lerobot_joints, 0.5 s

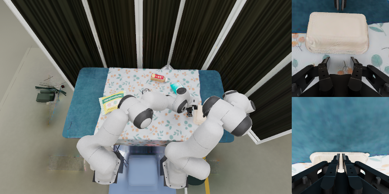R joints -30 28 -18 -120 36 122 -18, 389 -563 42, 8 47 -88, -98 18 1, 8. L joints -38 52 -20 -89 -15 155 19, 417 -396 32, -10 -45 -89, -99 17 3, 50. Camera -104 -12 1237, 47 1 -88, 5 -100 2
{"right_j1.pos": -30.1, "right_j2.pos": 28.0, "right_j3.pos": -17.6, "right_j4.pos": -120.0, "right_j5.pos": 36.5, "right_j6.pos": 122.0, "right_j7.pos": -18.3, "right_grip.pos": 9, "left_j1.pos": -37.6, "left_j2.pos": 51.6, "left_j3.pos": -19.9, "left_j4.pos": -89.0, "left_j5.pos": -15.2, "left_j6.pos": 154.5, "left_j7.pos": 19.1, "left_grip.pos": 59}

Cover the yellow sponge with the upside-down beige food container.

{"right_j1.pos": -29.5, "right_j2.pos": 29.8, "right_j3.pos": -16.4, "right_j4.pos": -119.7, "right_j5.pos": 37.9, "right_j6.pos": 123.8, "right_j7.pos": -18.4, "right_grip.pos": 9, "left_j1.pos": -39.1, "left_j2.pos": 56.7, "left_j3.pos": -19.8, "left_j4.pos": -81.7, "left_j5.pos": -14.1, "left_j6.pos": 153.7, "left_j7.pos": 19.6, "left_grip.pos": 59}
